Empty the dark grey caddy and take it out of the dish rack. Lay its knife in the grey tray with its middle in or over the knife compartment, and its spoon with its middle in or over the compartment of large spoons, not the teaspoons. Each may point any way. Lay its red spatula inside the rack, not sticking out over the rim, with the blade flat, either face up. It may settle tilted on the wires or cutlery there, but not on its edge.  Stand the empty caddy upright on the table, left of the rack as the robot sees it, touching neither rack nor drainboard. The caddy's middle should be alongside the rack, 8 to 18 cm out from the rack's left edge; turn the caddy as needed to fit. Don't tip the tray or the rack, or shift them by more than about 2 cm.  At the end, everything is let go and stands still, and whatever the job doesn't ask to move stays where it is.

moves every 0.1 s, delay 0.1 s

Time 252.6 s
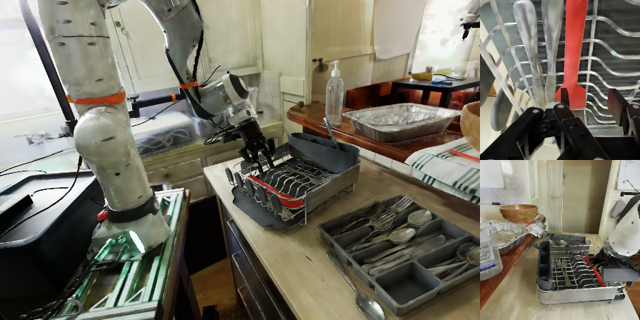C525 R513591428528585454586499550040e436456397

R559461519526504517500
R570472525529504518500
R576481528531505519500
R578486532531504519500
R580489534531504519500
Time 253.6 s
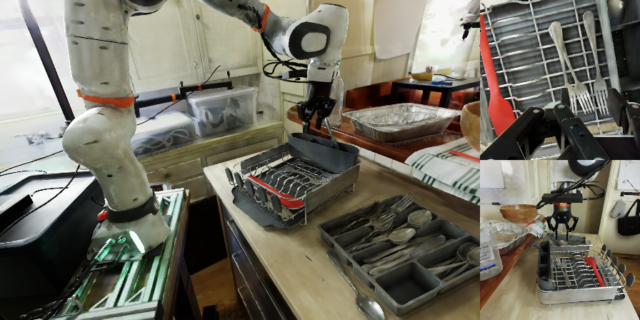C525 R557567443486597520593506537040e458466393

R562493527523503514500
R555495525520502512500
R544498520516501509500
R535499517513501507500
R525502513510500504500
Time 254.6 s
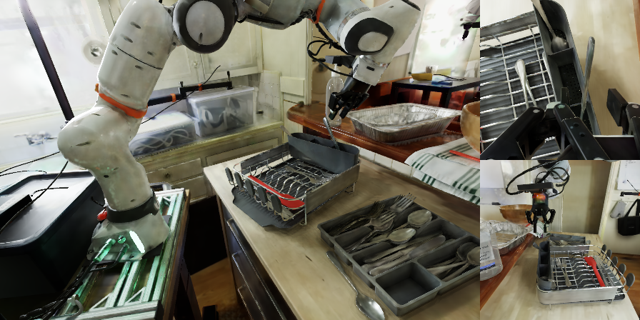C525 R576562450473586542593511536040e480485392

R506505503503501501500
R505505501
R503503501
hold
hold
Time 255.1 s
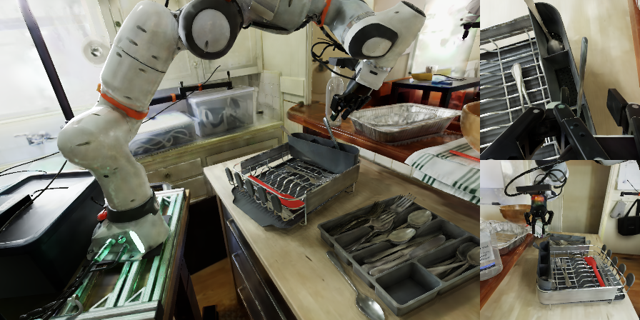C525 R578564451472585545593512535040e482488392

R498498500
R498499500
R498499499
R498499499
R498499499
R498499499
R498499499
R498499499
R498500499
R498500499
R497501499
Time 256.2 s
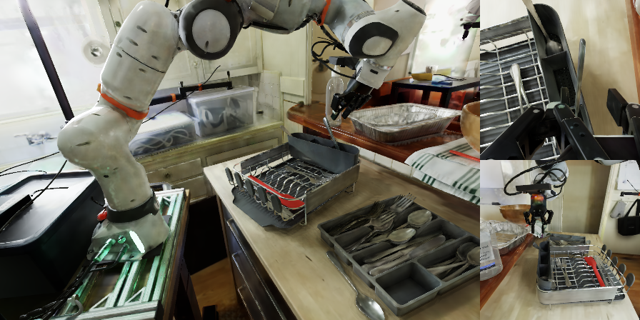C525 R578563451473585545593511536040e482488392

R498501499
R498501499
hold
hold
hold
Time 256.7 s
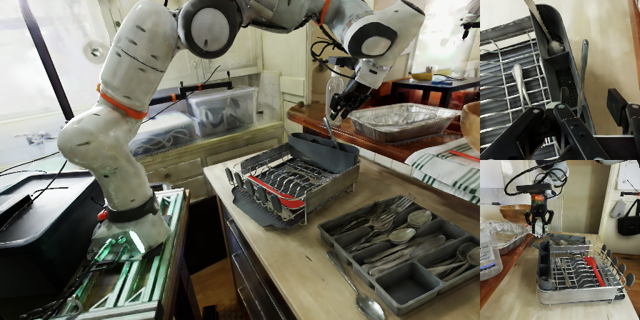C525 R577563451472585545593512536040e481487392

hold
R502501499
R502501500
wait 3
R500505503
R499510506
R497518510
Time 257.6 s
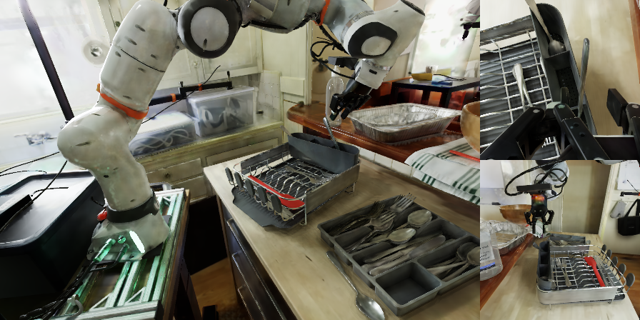C525 R577564451472585545593512536040e481487392

R495523513
R493528516
R492531518
R492529518
R493527517
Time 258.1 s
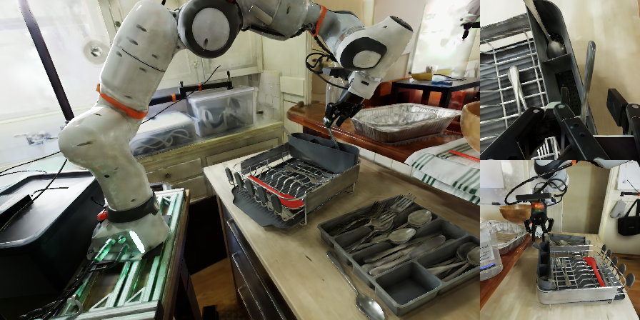C525 R574573456472585544593512536040e481487394

R496520514
R498515511
R501509508
R503506506
R503504505
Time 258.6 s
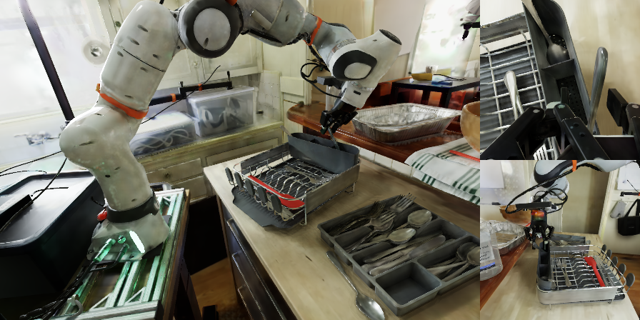C525 R572578459472586543593512536040e480487395

R504503505
R504502505502501499460
R504502505502501499460
R503502504501500500463
R501501503501500500472
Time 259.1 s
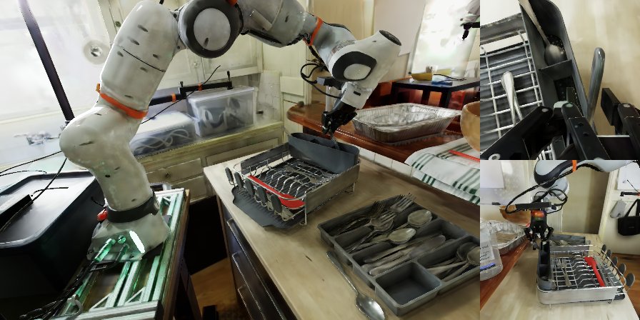C525 R572579459473585544593511535019e481487395

R501499503501500500481
R502497503501500500491
R502490504501500500494
R502483506500500500494
R503470509500500500494
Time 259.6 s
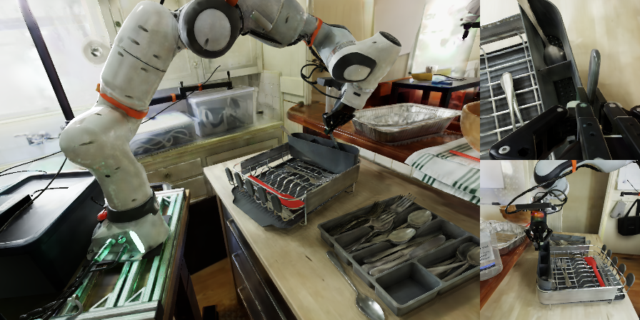C525 R573578460473585545593511535007e480487396

R503459510
R502444511
R502434512
R501434512
R500439510499501503494
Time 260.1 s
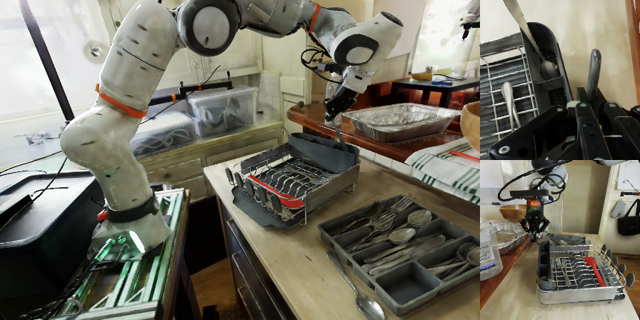C525 R575563464475585546593508537007e480486397

R499452507498501503494
R499462504498502503494
R499476500497502503494
R499486498497502503494
R498492497497502504494
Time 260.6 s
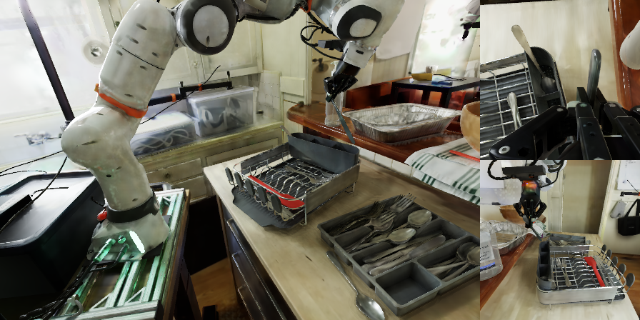C525 R575550467475585547593507537007e479485398

R498495496497502504494
R498496496497502503494
R499496496497501503494
R499497496498501502494
R500498497
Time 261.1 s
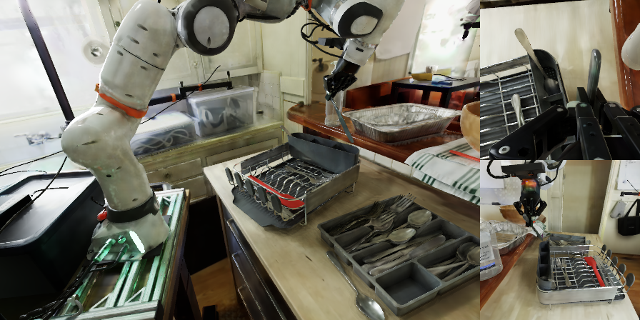C525 R574549467473584546593510536007e479486398

R501500497
R501501497
hold
hold
hold
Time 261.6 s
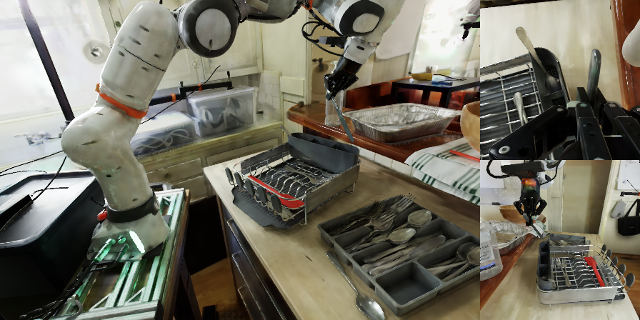C525 R575549466473585545593511535007e480487398

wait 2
R499500494499497499494
R499501486499495497494
R498502474499490495494
R497503463499486493494
R495506448498480490494
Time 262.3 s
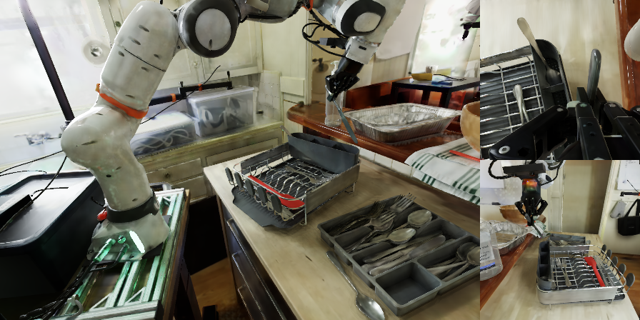C525 R576550462473587542591509540007e480486396

R492507438497477488494
R489511427496473486494
R486514421496470485494
R486519416496468484494
R486524415496468483494
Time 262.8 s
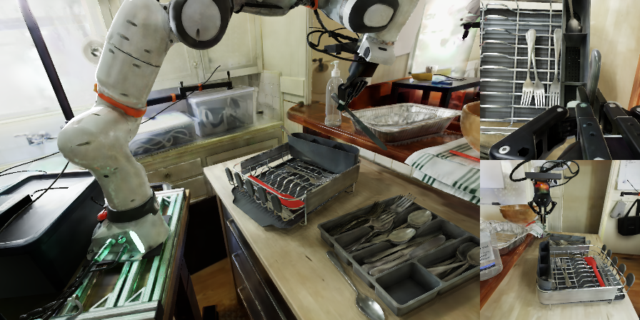C525 R576554436476592529575499566007e476481390

R485529415496468482494
R484532416496467482494
R483535417495467482494
R482537418495468482494
R481539419495468482494
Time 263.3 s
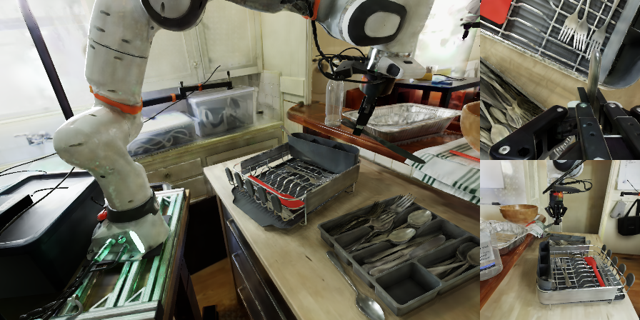C525 R577566405486598517543491590007e470474383

R481540419495468482494
R481540419495468483494
R481540420495468483494
R482539421495468483494
R482538421495468482494
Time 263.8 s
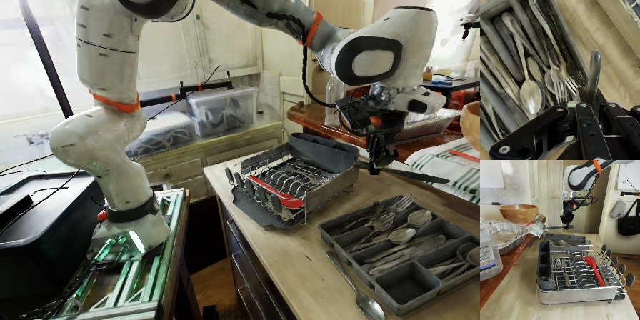C525 R576583376501600509506491599007e465470376

R483538423494469483494
R483539426494470483494
R486543445496476486494
R489549462498482489494
R493548483499489493494
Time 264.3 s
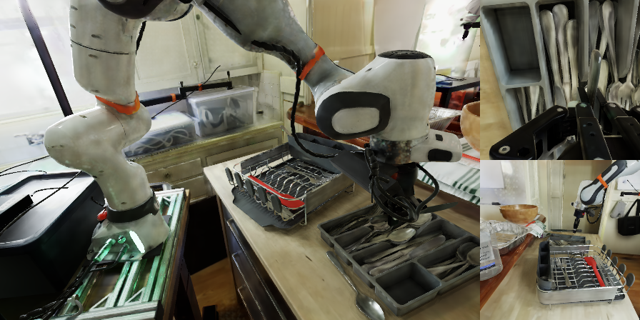C525 R572598349515599506473499596007e465472368

R496544495500493495494
R498535501500496496494
R499527501500497496494
R499520498500498496494
R499516497500499496494
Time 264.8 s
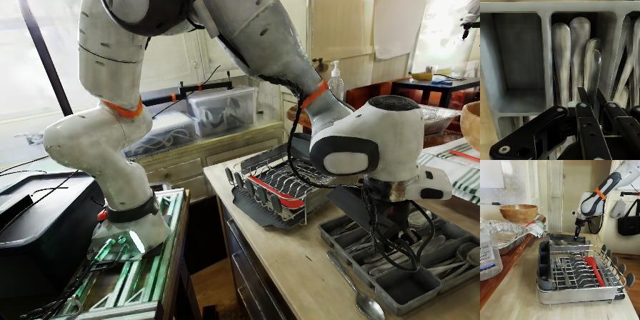C525 R571613349516598506468499595007e471477364

R499510496500499497494
R499505496500499497494
R500501496500499497494
R500499496500499496494
R500499496500499496494
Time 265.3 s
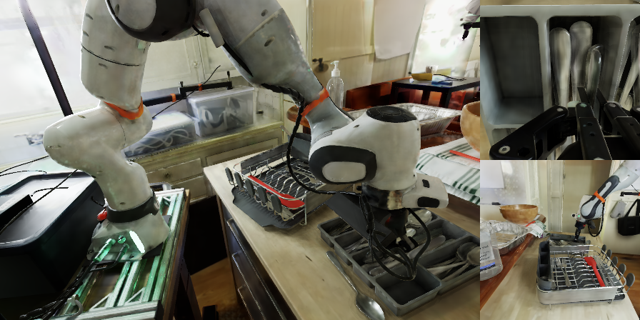C525 R571615349516598507468499595007e472479364

R499499496500499496494
R497500496
R495500497
R495500498
R496499500
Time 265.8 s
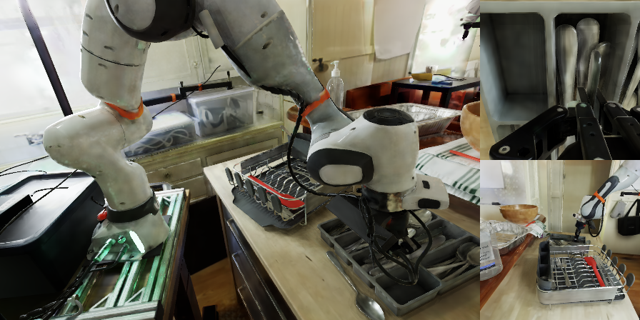C525 R572616348520598507468500595007e472479363

R496498501
R496498501
R496498501
R497498501
R499498501
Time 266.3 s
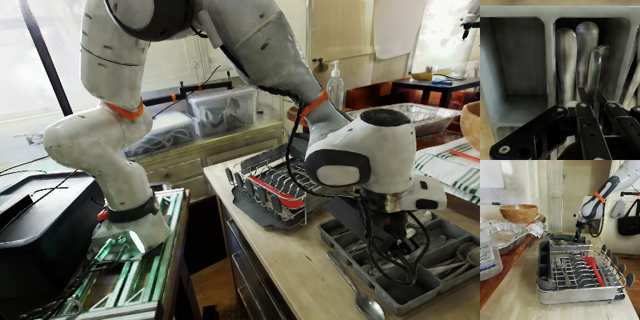C525 R571616348520598507467500595007e472479364

hold
R501498500
hold
hold
hold
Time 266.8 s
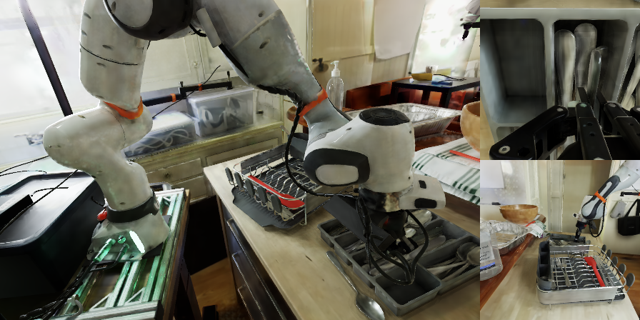C525 R571615348520598507467500595007e471478364

hold
hold
R500500500500500501514
R500500500500500501511
R500499500500500501511
hold
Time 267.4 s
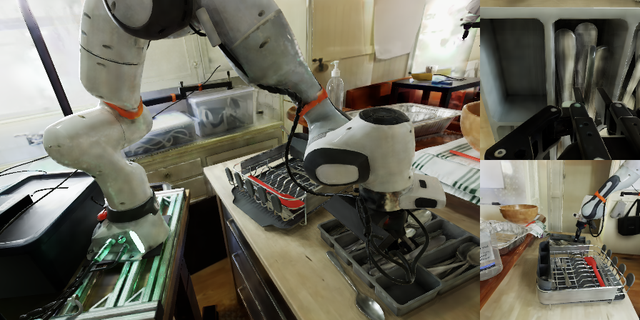C525 R571615348520598506467500595018e471478364

R500493500
R500486500
R500471500
R500458500
R497445512501503502531
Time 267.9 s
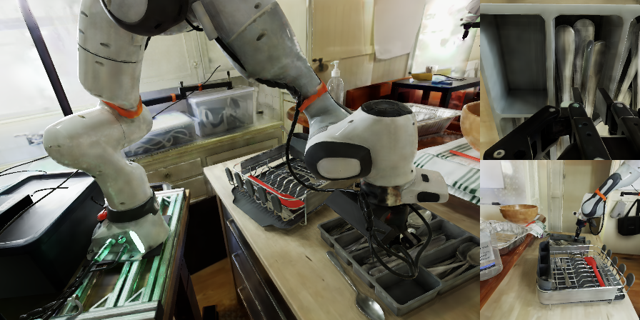C525 R572609348520598507467500594018e468475366

R493438524502506504531
R485447549504512508528
R479460570505517510519
R475474583506520512511
R472483587506522513500
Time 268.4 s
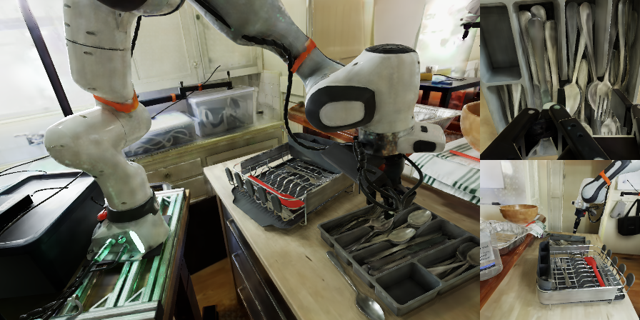C525 R568590366512599510479492597048e460467373

R472486586507523514500
R473486583507523514500
R474485582507523514500
R475484582506523513500
R477484582506523513500
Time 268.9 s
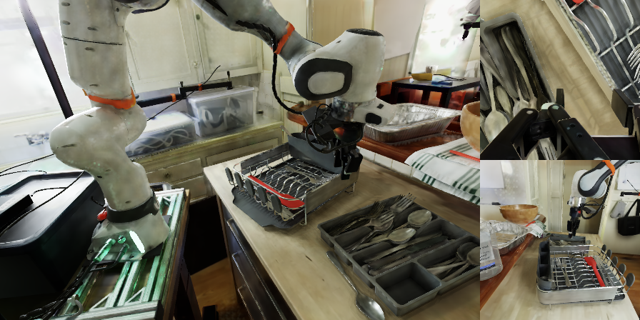C525 R559584400498598519506482598048e455463382

R478483583506523514500
R479483583507524514500
R481483584507524514500
R483483584507524514500
R483483584506523514500
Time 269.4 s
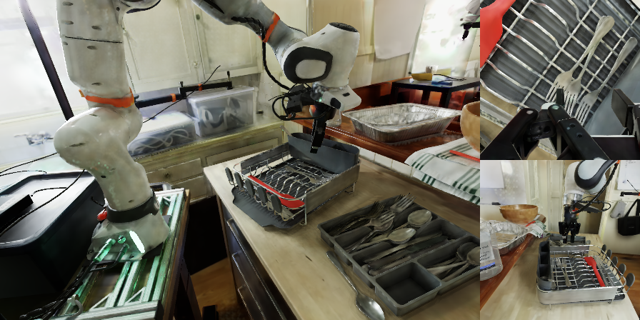C525 R549577434489595530535476590048e452462388

R484483584506523515500
R484484584506523515500
R487486579506522514500
R489489573506520513500
R494492561505518512500
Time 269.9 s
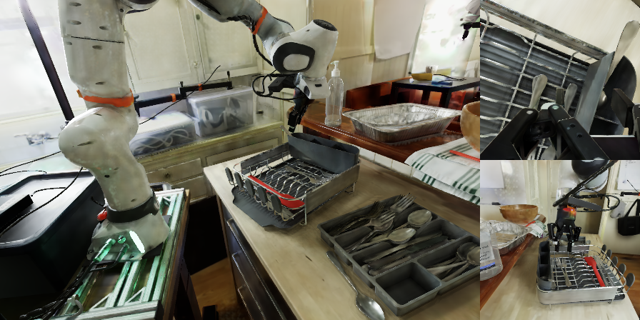C525 R540570465483589541560476577048e451462393

R498495552504516510500
R503499539503513508500
R505501530502510506500
R509503519501508504500
R510505511501506503500
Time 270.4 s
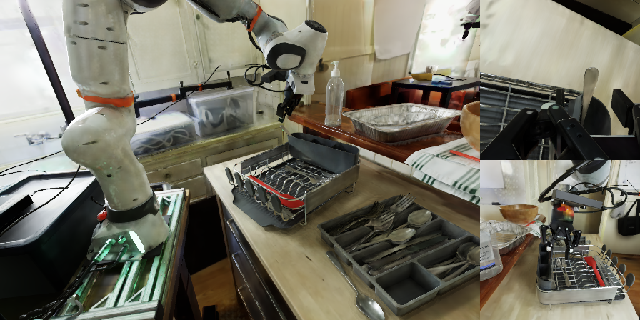C525 R536567479480586547570479568048e452462396

R511505507500505502500
R511505505500504501500
R511505505500504501500
R511505505500504501500
R510505504500503501500
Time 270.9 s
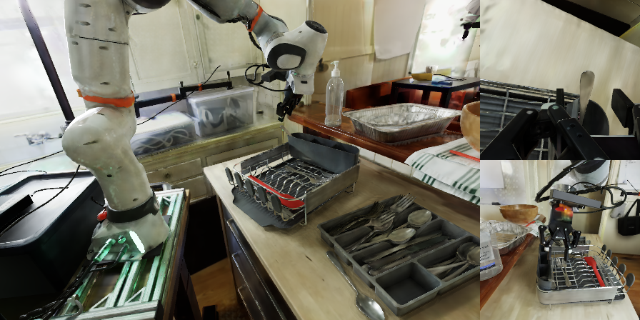C525 R536567480480586548572480567048e453463396

R508505503
R505503502
R502501501
hold
R499499499
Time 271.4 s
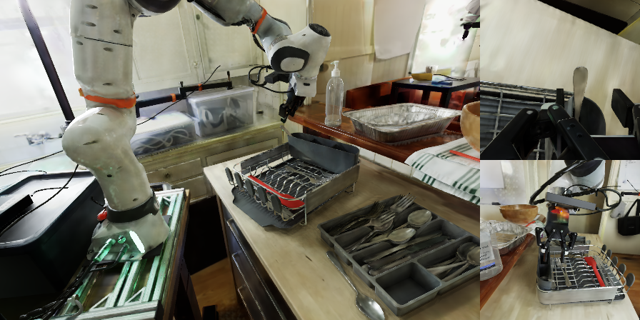C525 R539568481480585549573480565048e455464397

R498499499
R498499498
R498500498
R498500498
R499500497
R499500497
R499500497
R499500497
R498500498
R498500498
R498500498
R498500498
R498501498
hold
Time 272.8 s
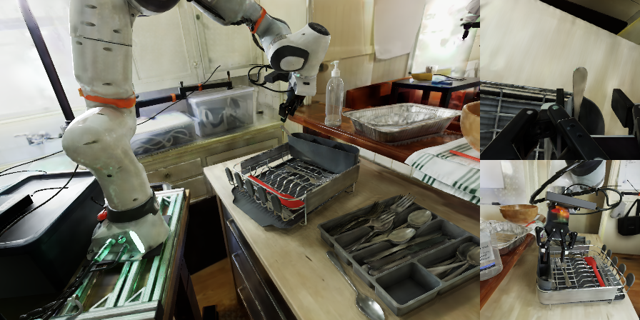C525 R538568481480585548573480565048e455464397

hold
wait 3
R500504503
R499509506
R497517510
R496524516
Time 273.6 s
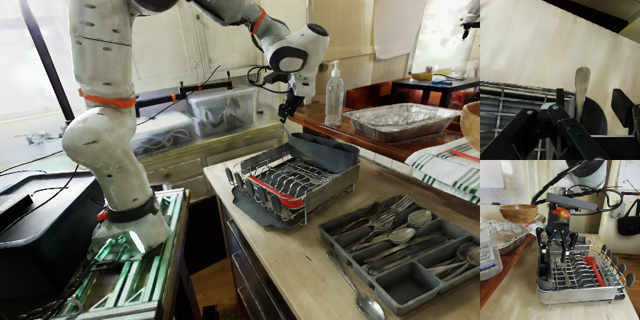C525 R538569481481586548573480565048e455464397

R495531521
R495535524501501500500
R496534524
R496531522
R498523519
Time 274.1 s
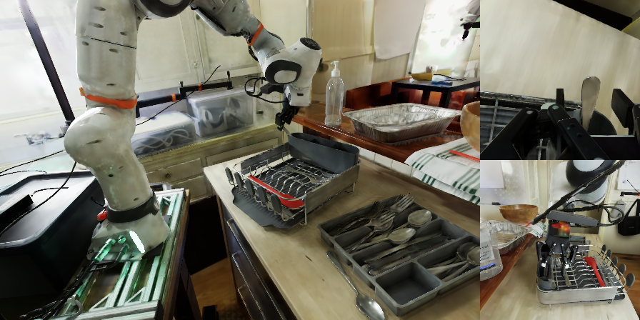C525 R535580486482587547573480565048e458467400

R499518516
R501511513
R502506510
R502503509
R502502509
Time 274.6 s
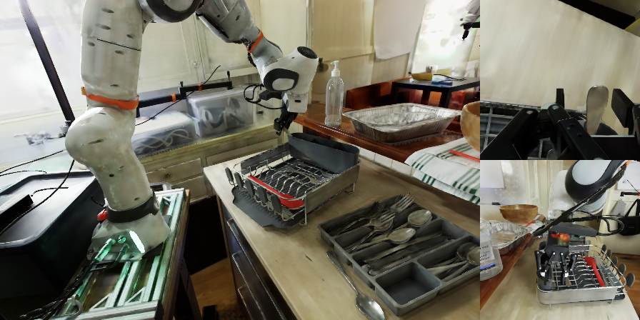C525 R534584488482587546573480565048e460468401

R502502509502500501460
R502502509502500501460
R502501509502500501460
R503500508502501501464
R501499506502500501473
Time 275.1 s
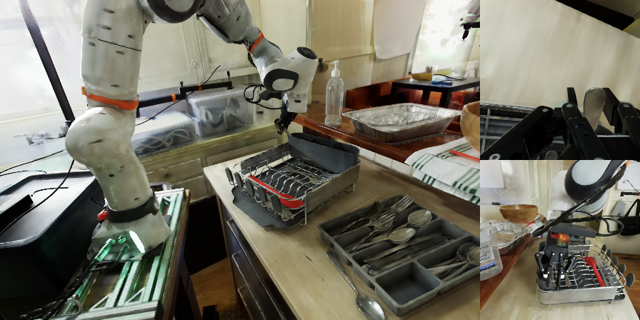C525 R535584489483586547573479565020e460468401

R498499503501500502480
R496492503501499501480
R495485503501499501480
R491472504
R488459504
R484443503
R482432500
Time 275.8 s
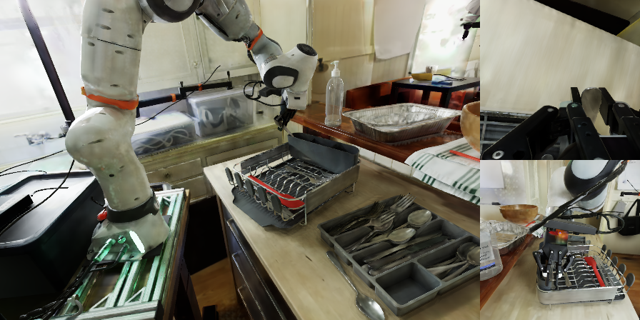C525 R534578492482586548574479564020e457467401

R481432498
R481436496
R483449495
R484460494
R488475493
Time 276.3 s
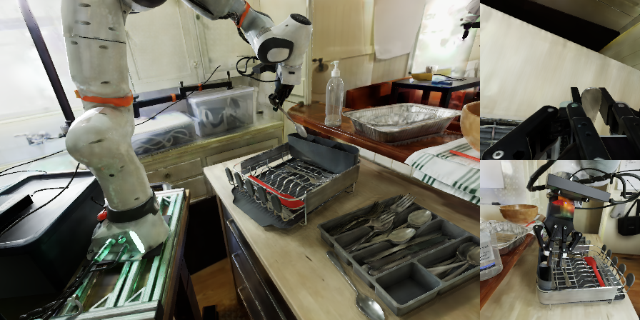C525 R530557493483586549573478564020e448461399

R491486493
R493492493
R493495493
R493495493
R493495493
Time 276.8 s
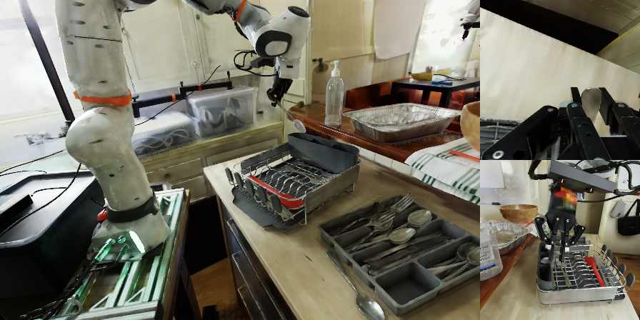C525 R529555493483586549573478565020e446460398

R495495494
R497495494
R498496495
R499498497
R499501498
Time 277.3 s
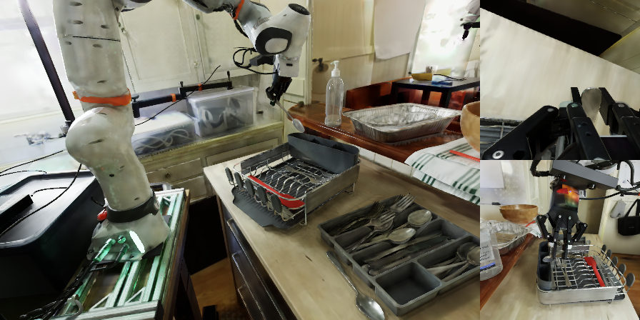C525 R528553492482586548573479565020e445460398

R499502499
R499503499
hold
hold
hold
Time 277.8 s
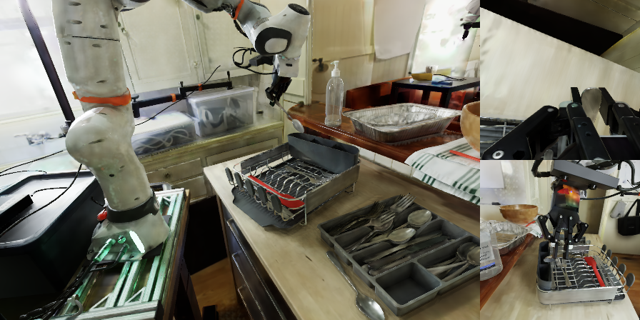C525 R528554491481586548573480565020e445460397

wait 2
R502501494500499499490
R504502487499497498490
R507504473498494496490
R509506462497490495490
R511508446495486493490
R512510435494483491490
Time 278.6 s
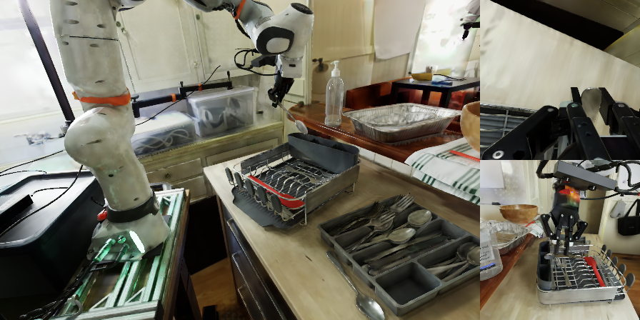C525 R530555483482587547570478568020e444459396

R514512424492480489490
R514513417492478489490
R514514413491477488490
R514515412491476488490
R514518413491476488490
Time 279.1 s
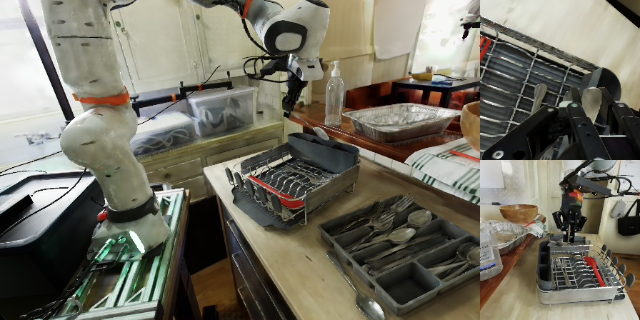C525 R538559454485592536550476583020e442458391

R514520414490476489490
R514522415490476489490
R516524416491476488490
R518527417491476488490
R520529417491476487490
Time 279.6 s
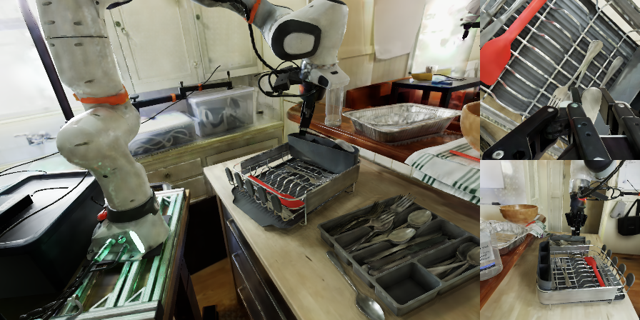C525 R543567422489596524525479595020e441457387

R520532418491476487490
R521535420491476487490
R522539421491476488490
R523541422491477488490
R524543423491477488490
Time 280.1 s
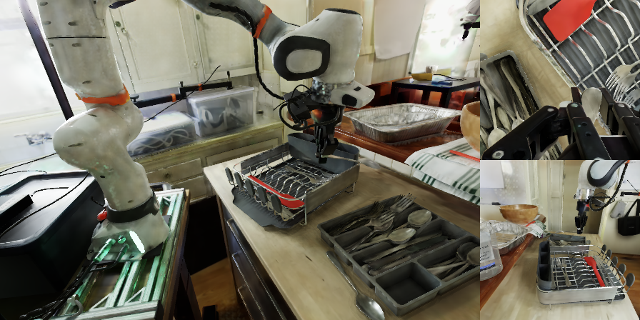C525 R549578392499599515499485599020e444458382

R525544422490476488490
R524544425490477489490
R524545427490477490490
R521550444492481492490
R518554459493484494490
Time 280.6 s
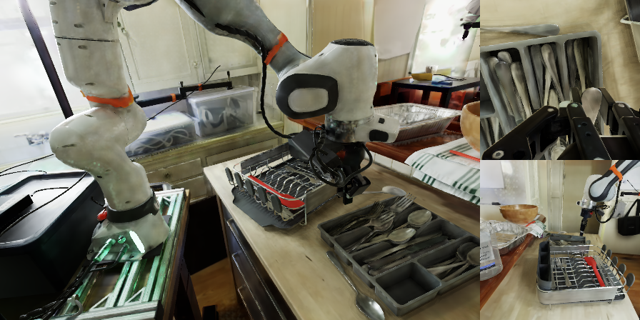C525 R554592364509599507477495597020e452462377

R515553478495488496490
R513550491497491498490
R513541498498493498490
R513533500498494498490
R514526500498495498490
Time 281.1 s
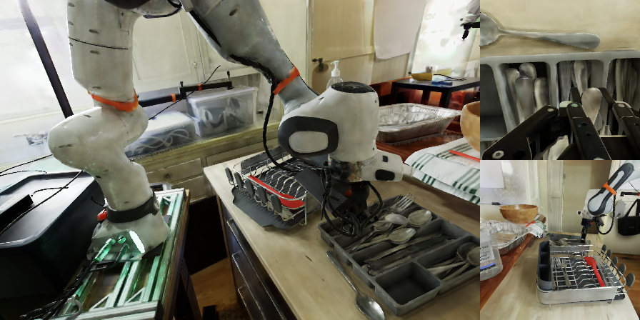C525 R555609359510599505471498596020e461468374

R515522500499495498490
R515516500499495498490
R515511500499495498490
R514508500499495498490
R513507500499495498490
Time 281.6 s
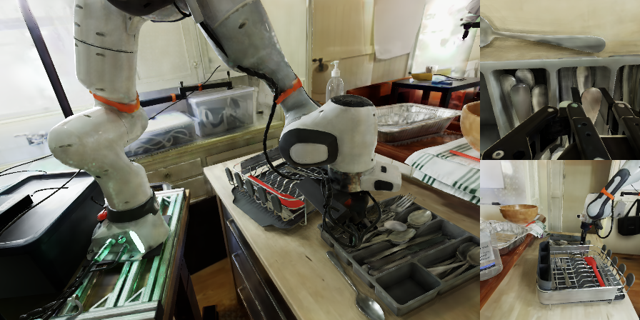C525 R555612359510599505471499596020e465470374

R512507500499496498490
R512507500499496498490
R510507500499496498490
R507505500499497499490
R504503499
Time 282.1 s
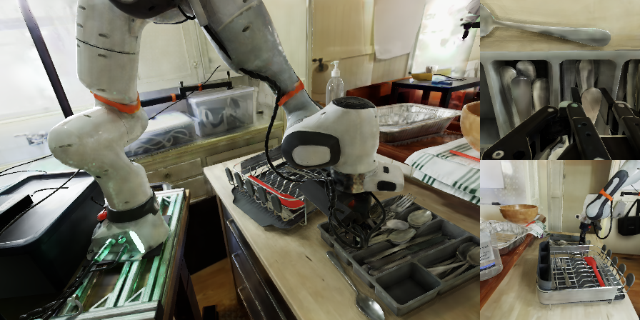C525 R558614359512599504467500595020e466471373

R501501499
hold
R498498499
R498498499
R498498499
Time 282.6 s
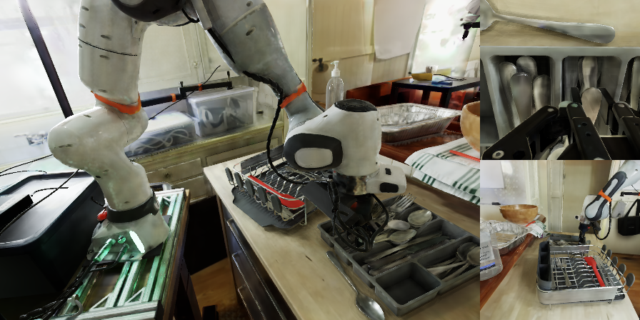C525 R559614359512599504467500594020e467472373

R498498499
R498498500
R498498500
R498498500
R498498500
